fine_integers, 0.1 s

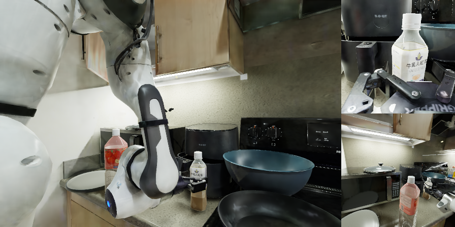R 561 -52 73, 96 -29 -7, -29 -96 0, 88. Camera -39 -291 316, 86 51 0, 51 -86 -1
56071,-5235,7258,21399,-3187,19997,8793

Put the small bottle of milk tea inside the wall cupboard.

56809,-5232,5833,21215,-3135,20173,8820
